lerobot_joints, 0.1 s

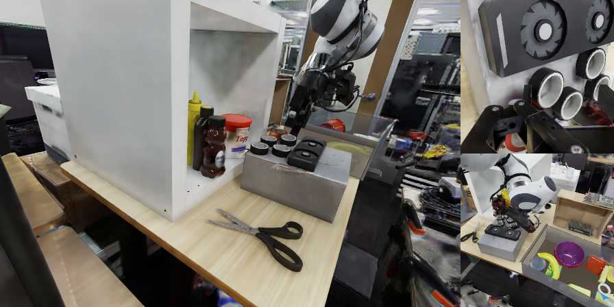R joints -24 1 9 -139 44 125 -43, 471 1 140, 7 57 -82, 0 82 58, 72. Camera 310 588 313, 46 -79 -40, -84 -54 10
{"j1.pos": -23.7, "j2.pos": 1.2, "j3.pos": 9.2, "j4.pos": -138.6, "j5.pos": 44.0, "j6.pos": 125.0, "j7.pos": -43.3, "grip.pos": 82}

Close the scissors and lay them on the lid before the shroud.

{"j1.pos": -23.7, "j2.pos": 1.0, "j3.pos": 9.1, "j4.pos": -138.8, "j5.pos": 44.0, "j6.pos": 124.9, "j7.pos": -43.3, "grip.pos": 86}
